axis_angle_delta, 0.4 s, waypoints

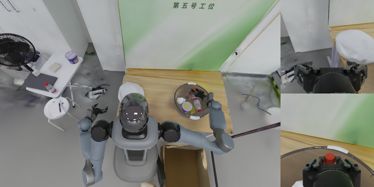R 494 -558 177, 83 31 -47, 35 -94 0, 32. L 305 328 143, 79 -23 -57, -26 -96 2, 103. Camera -176 -24 1310, 47 0 -88, 3 -100 2

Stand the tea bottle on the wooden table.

right position: 0.0 -0.1 2.5; rotation: 0.21 -0.12 -0.97 0.1; gripper: 0.0
